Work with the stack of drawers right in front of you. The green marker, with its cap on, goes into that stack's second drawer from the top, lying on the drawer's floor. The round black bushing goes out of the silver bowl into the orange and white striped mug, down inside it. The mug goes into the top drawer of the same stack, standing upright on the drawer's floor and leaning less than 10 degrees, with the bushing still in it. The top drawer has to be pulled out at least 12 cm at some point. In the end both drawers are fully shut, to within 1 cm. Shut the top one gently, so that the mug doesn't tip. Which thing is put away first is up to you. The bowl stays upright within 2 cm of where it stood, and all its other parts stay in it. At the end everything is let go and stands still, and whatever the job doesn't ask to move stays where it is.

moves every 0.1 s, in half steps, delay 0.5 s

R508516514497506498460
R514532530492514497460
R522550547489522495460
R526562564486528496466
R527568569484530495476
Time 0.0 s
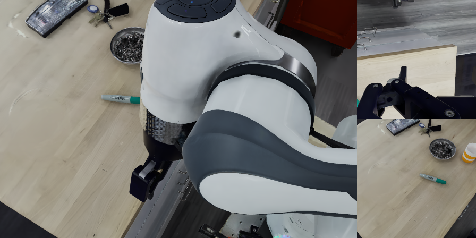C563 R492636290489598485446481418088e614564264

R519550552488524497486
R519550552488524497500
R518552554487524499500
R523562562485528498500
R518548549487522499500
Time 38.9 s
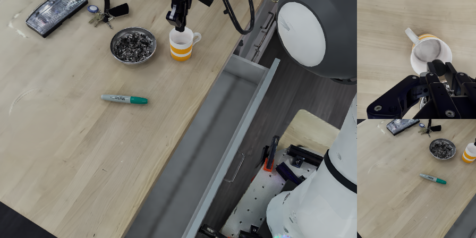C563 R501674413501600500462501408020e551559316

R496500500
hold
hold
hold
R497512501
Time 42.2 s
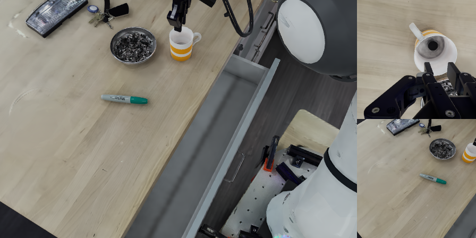C563 R501675414499600501463500407028e551559317

R501496498
hold
hold
hold
hold
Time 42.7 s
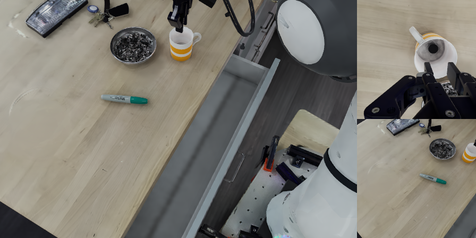C563 R501675414500600501463501407028e551559316

hold
hold
R499504502500500500540
R499506502500500500540
R499512502500500500540
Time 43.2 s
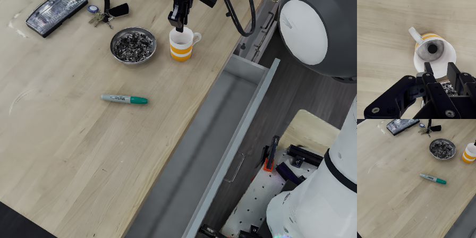C563 R501675413500600501462501407028e551559316

R499516502500500500540
R498520503500500500540
R496524507500500500530
R494536510502500501521
R491550514502500501512
R489564517
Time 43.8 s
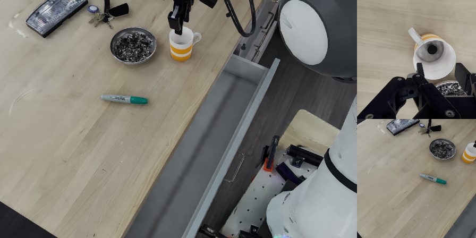C563 R501676413500600501462501407058e551559316

R485576519
R483580520
R480582520
R479562518
R480540516500500507500
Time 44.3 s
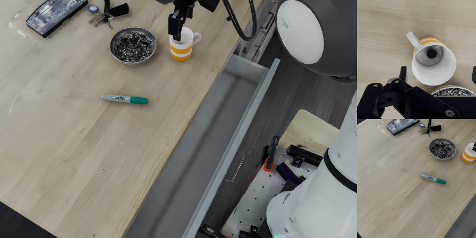C563 R502681412502600500462501407088e549560318

R481518514500500507460
R481504514500500507460
R481498514500498507460
R483494513500498507460
R485478509500498507460
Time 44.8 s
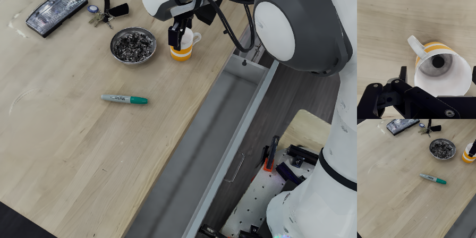C563 R502691413503600501462502407087e546563321

R487460506500498507460
R490444501500498507460
R493434496498498506490
R496446495
R499464497
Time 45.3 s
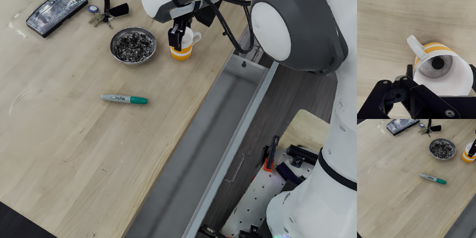C563 R502691414503600501462502407073e546563321

R500482500
R502494501
hold
hold
R502498504
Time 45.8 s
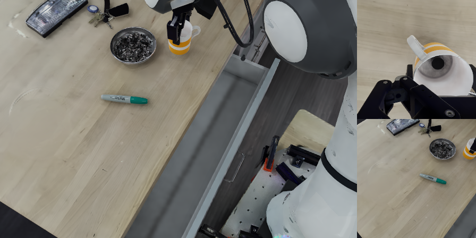C563 R501683413500600501462501407073e548561319

hold
hold
R496498502
R494498501
R493498500
